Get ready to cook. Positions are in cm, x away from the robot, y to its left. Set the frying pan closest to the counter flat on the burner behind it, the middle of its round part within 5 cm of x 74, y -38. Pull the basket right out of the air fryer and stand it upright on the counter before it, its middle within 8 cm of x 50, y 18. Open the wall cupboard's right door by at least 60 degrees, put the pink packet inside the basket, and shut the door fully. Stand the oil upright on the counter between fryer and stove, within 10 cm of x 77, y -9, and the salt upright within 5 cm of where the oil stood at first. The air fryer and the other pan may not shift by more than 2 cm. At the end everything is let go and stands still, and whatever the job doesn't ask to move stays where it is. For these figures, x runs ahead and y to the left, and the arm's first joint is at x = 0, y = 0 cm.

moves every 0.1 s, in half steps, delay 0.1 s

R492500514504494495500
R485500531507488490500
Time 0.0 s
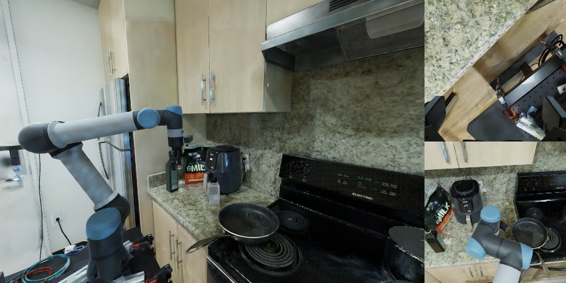C509 R457567455500600502492502400085

R467500565515474477500
R450502596521462469500
R435502627529448456500
R422502650536436448500
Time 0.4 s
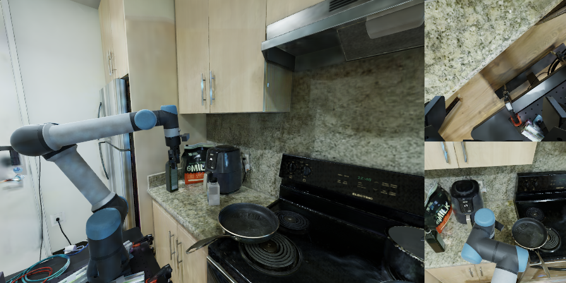C509 R453566464510599509504508400085

R414502663539430443500
R408500669540426439500
R406500671543424437495
R404500670543422435495
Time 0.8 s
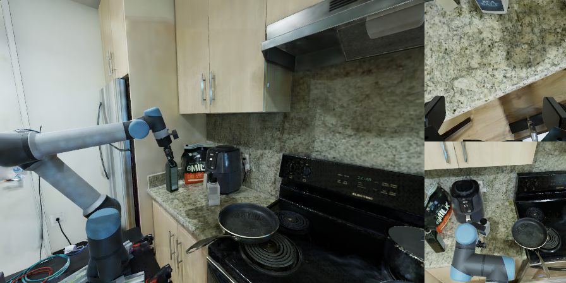C509 R444565483529591530536519409085

R402500670543422435494
R402500670543422435490
R399500671543422435500
R399502673543422435500
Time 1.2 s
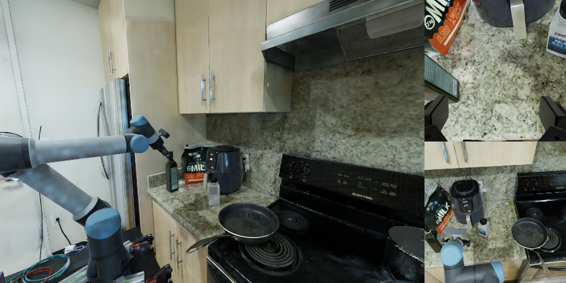C509 R433564505537573557568519430080

R398504677541424437500
R397506679541424437500
R420520673533438449500
R444534667526452460500
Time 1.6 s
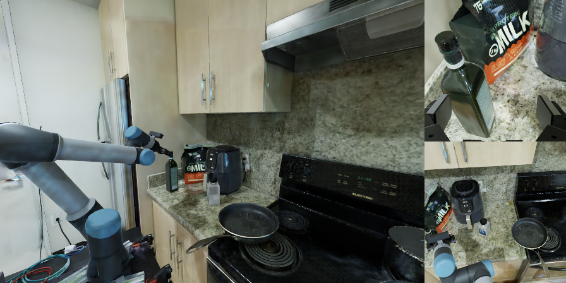C509 R422563527533551579590508458075

R469542637516468473500
R488544609508482486500
R496534572504490493500
R500524544501496496500
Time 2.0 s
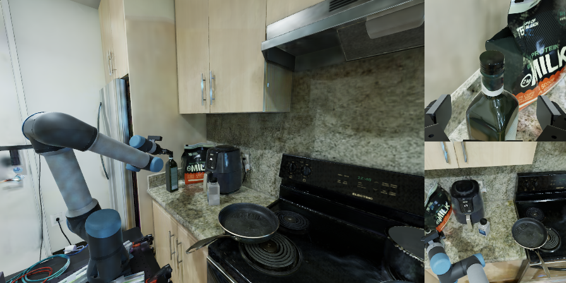C509 R419568542527543586595501470075

R500514523
R499508510
R501504504
hold
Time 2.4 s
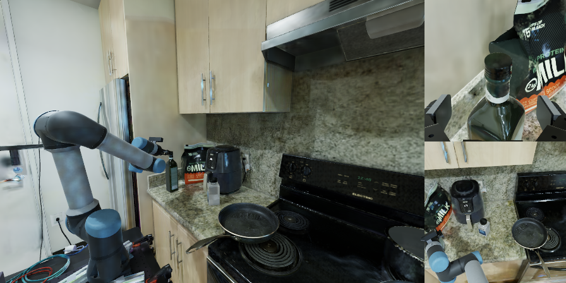C509 R419569545527542587596500470075

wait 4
R502506513
R507514527
R515524550
R520534568
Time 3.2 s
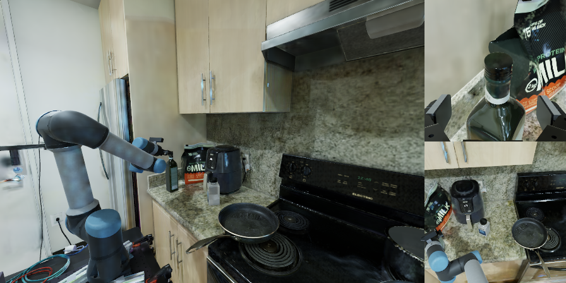C509 R420570547527543586596500471075

R522538575
R524538577
R521532566
R517526557
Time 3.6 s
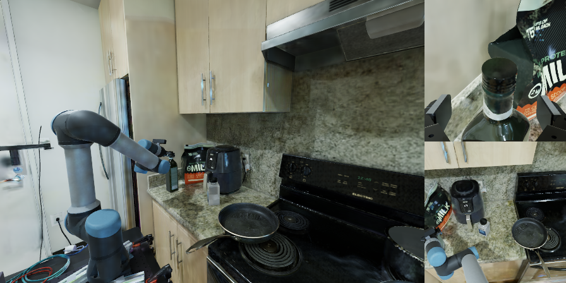C509 R422575556527543586596500471075

R512518539502500501460
R506512523502500501460
R502506513502500501460
R500504506
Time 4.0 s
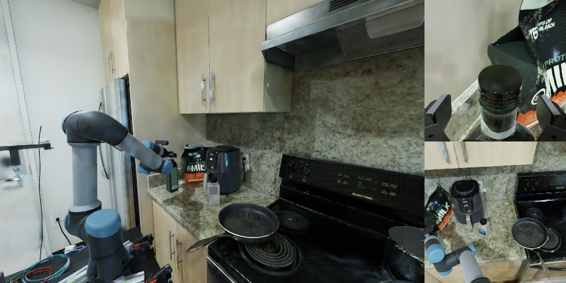C509 R424577561527542587596500471067

R501502502499500502460
R499500502499500502460
R500500500499500502461
R500500500499500502465
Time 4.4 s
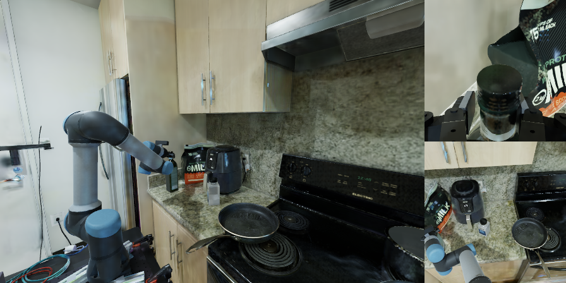C509 R424577561527542587596500471030

R500500500500500500470
R500500500500500500473
R498500499500500500473
R498500499500500500473
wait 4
R500482500
R500464500
R500448500
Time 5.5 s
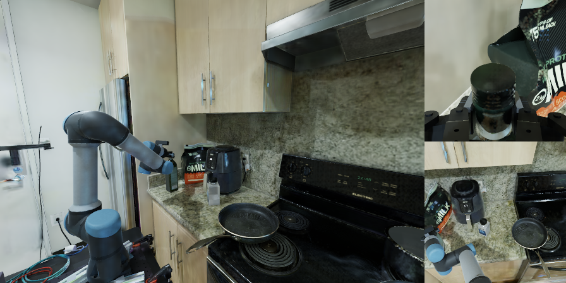C509 R424577561527543586596500470027

R502432501
R502440501
R502452501
R502466501
